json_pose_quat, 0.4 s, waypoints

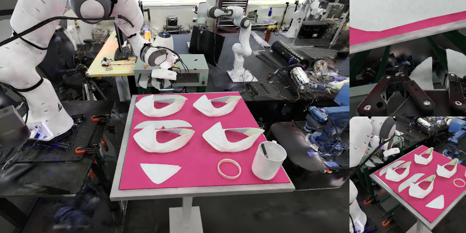R 516 382 26, 1 26 -97, -98 21 5, 58. Camera 531 -680 632, 2 78 -63, 100 -4 0
{"arm": {"position": [0.516, 0.382, 0.026], "rotation": [0.084, -0.621, 0.773, 0.097], "gripper": 0.058}}

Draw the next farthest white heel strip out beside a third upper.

{"arm": {"position": [0.518, 0.384, 0.024], "rotation": [0.085, -0.619, 0.774, 0.097], "gripper": 0.002}}
